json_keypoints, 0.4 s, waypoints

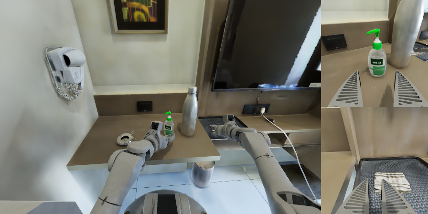R 507 -358 3, 87 1 -48, 1 -100 0, 35. L 353 4 73, 85 -31 -42, -35 -94 -1, 98. Base. Camera -242 26 555, 89 1 -46, 0 -100 0
{"right": {"points": [401.9, -359.3, 61.0, 506.7, -330.8, 3.0, 507.1, -385.6, 2.8]}, "left": {"points": [250.3, 41.3, 122.6, 332.2, -51.6, 72.3, 373.3, 58.8, 73.2]}, "base": [0.0, 0.0, 0.000]}

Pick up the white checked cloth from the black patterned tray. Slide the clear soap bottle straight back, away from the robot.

{"right": {"points": [406.3, -359.8, 61.9, 511.0, -330.8, 3.7, 511.4, -386.7, 3.4]}, "left": {"points": [251.4, 40.7, 124.3, 333.2, -52.2, 73.8, 374.3, 58.2, 74.7]}, "base": [-0.2, 0.0, 0.000]}
